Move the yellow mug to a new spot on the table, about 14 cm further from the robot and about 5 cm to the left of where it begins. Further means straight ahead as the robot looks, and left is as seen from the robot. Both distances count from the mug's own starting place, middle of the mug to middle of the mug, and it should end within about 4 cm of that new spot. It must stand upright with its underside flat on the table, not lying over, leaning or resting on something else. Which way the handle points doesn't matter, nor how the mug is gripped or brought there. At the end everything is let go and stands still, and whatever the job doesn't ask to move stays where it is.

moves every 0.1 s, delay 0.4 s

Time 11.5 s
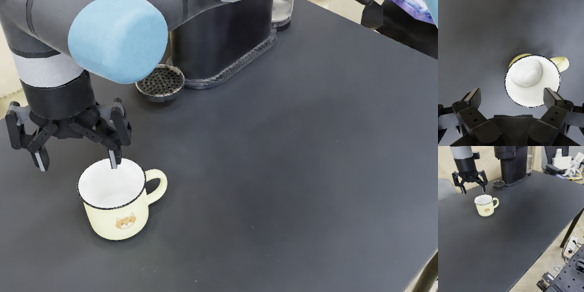C546 R452631368501600499600499504085

R499492501
R499493501
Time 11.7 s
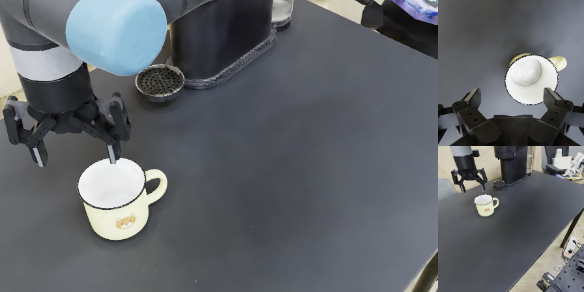C546 R452630368501600499600499504085

R499495501
R499497501
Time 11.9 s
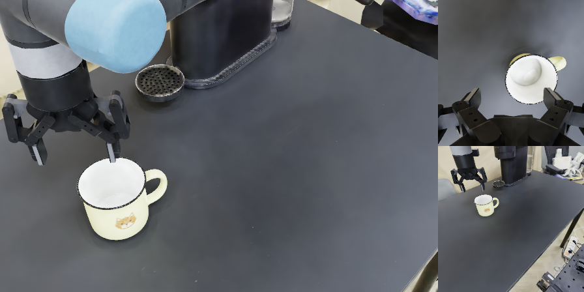C546 R452629368501600499600499504085

hold
hold
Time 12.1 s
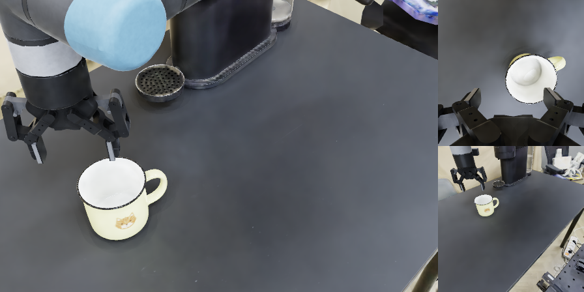C546 R452628368501600499600499504085

hold
hold
